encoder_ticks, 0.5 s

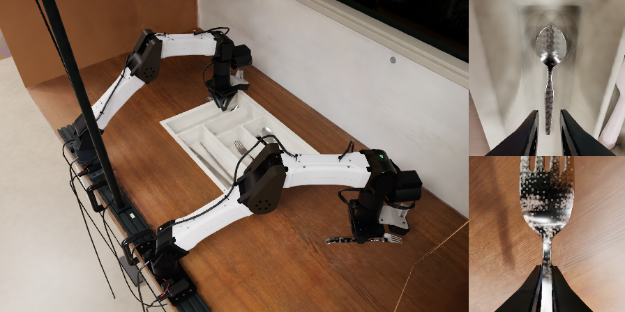R joints -29 142 136 -82 1 7, 421 -496 82, 1 -3 -100, -60 -80 2, 9. L joints -9 141 130 -79 -1 -8, 472 182 52, -3 0 -100, 0 -100 0, 20. Camera -195 -834 987, 41 59 -70, 81 -59 -1
1712,3660,3594,1116,2060,2126,9,1940,3650,3524,1154,2042,1955,20

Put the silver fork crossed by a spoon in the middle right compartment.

1791,3538,3506,1110,2050,1993,5,1942,3602,3532,1139,2043,1961,19
